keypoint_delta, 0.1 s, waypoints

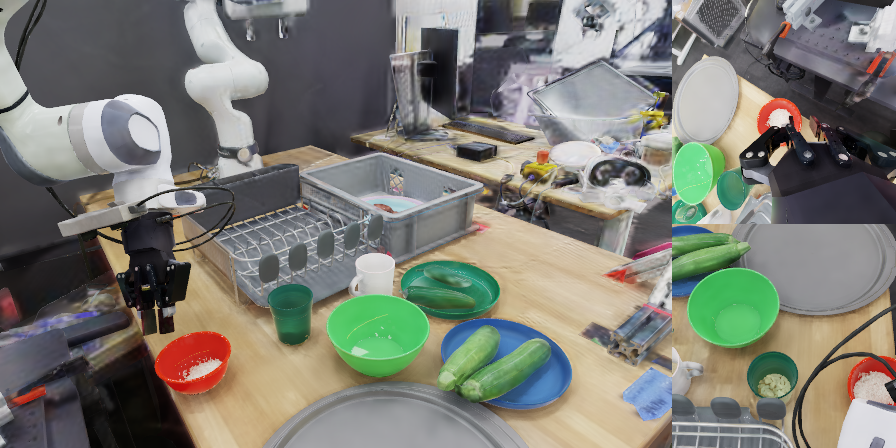R -290 401 529, 9 86 -51, -89 30 34, 30. Camera 493, -2 42 91, 100 5 0

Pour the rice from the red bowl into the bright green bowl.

R506531495495502502503498500
